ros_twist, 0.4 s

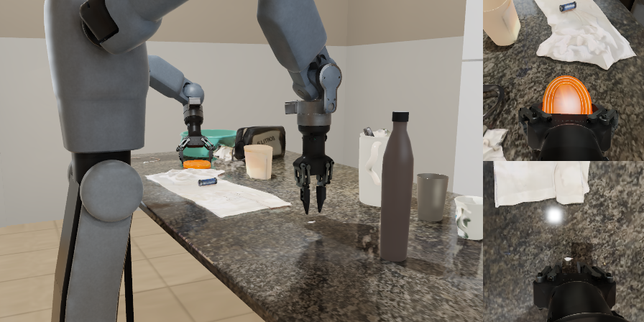R 394 -356 34, 0 -1 -100, 100 1 0, 32. L 415 417 3, -15 -51 -84, -96 27 0, 97. Camera -231 -1257 331, 44 88 -17, 90 -44 0

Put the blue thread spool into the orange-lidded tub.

right_twist: {linear: {x: 0.001, y: -0.001, z: -0.001}, angular: {x: 0.00, y: 0.00, z: 0.00}}
right_gripper: {position: 0.031}
left_twist: {linear: {x: 0.000, y: 0.000, z: 0.000}, angular: {x: 0.00, y: 0.00, z: 0.00}}
left_gripper: {position: 0.079}
